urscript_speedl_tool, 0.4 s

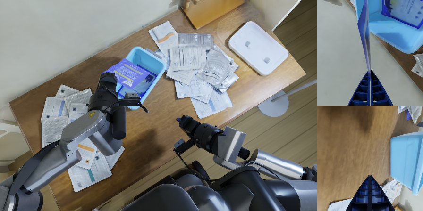R 84 926 139, -50 76 42, -58 -65 49, 0. L -188 752 273, -10 61 79, -36 72 -60, 2. Camera 1009, 0 98 21, 100 0 0

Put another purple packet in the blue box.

speedl(in_tool([0.000, 0.000, 0.000, 0.00, 0.00, 0.00]), a=5) # right
rq_move(255) # right
speedl(in_tool([0.095, 0.042, 0.127, -0.09, 0.05, 0.08]), a=5) # left
rq_move(255) # left
